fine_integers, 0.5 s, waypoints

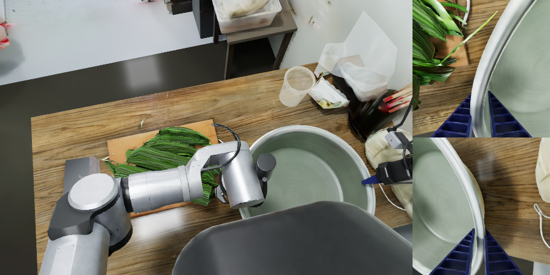R 198 -453 111, 14 37 -92, -12 -92 -38, 17. L 237 -103 87, -1 -12 -99, -15 -98 12, 23. Camera 142 20 922, 33 -8 -94, -23 -97 0
19841,-45269,11144,-27418,2054,-1589,1727,23699,-10252,8726,30087,-2279,-41,2268

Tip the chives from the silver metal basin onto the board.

19974,-44910,10624,-27330,2030,-1579,4798,23607,-10311,7773,30091,-2132,-162,4832
